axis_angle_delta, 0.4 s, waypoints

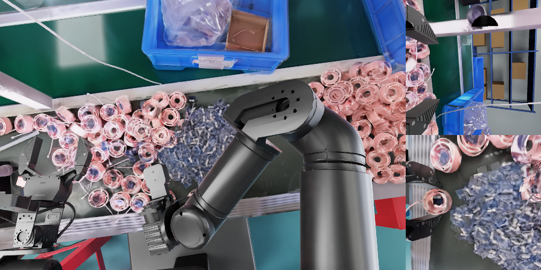R 145 -78 25, 2 -25 -97, 17 -95 25, 55. L 380 236 154, 96 -13 -23, -13 -99 1, 108. Camera 244 -112 764, 13 -2 -99, -14 -99 0

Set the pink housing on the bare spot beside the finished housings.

right position: 0.1 -0.1 0.0; rotation: -0.52 -0.76 -0.40 0.2; gripper: 6.8
